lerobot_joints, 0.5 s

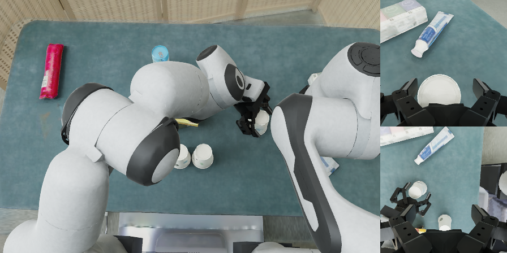R joints -1 -41 -1 -153 0 112 44, 329 -257 327, 0 1 -100, -100 1 0, 85. L joints -26 38 -13 -107 -56 134 82, 433 -227 62, -34 -61 -71, -88 47 3, 85. Camera 51 -1 1100, 33 1 -94, 5 -100 1
{"right_j1.pos": -0.8, "right_j2.pos": -41.4, "right_j3.pos": -1.0, "right_j4.pos": -152.7, "right_j5.pos": 0.1, "right_j6.pos": 111.6, "right_j7.pos": 44.0, "right_grip.pos": 100, "left_j1.pos": -25.6, "left_j2.pos": 38.4, "left_j3.pos": -12.5, "left_j4.pos": -107.3, "left_j5.pos": -55.9, "left_j6.pos": 134.2, "left_j7.pos": 81.5, "left_grip.pos": 99}

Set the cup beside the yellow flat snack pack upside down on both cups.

{"right_j1.pos": -0.8, "right_j2.pos": -41.4, "right_j3.pos": -1.0, "right_j4.pos": -152.7, "right_j5.pos": 0.1, "right_j6.pos": 111.6, "right_j7.pos": 44.0, "right_grip.pos": 100, "left_j1.pos": -26.0, "left_j2.pos": 39.7, "left_j3.pos": -13.1, "left_j4.pos": -106.5, "left_j5.pos": -58.8, "left_j6.pos": 136.7, "left_j7.pos": 83.1, "left_grip.pos": 99}
